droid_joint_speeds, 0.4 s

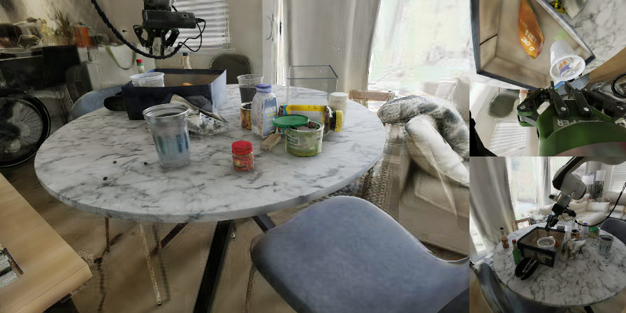R joints 0 17 2 -113 43 133 -92, 642 114 206, 16 51 -85, -90 42 8, 33. Camera 88 -654 272, 69 57 -46, 62 -79 -6

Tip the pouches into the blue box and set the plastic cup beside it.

[-0.04, 0.09, 0.05, 0.08, 0.09, -0.03, -0.17, 0.62]
